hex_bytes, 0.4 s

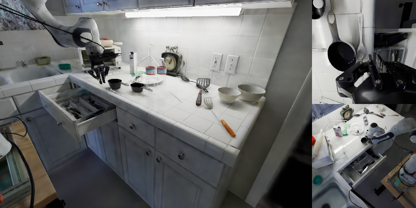R -333 322 909, 6 100 8, -67 10 -74, 14. Camera 605, 1 46 89, 100 -1 0

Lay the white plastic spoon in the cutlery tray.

A1C66592E81B8267FBB13
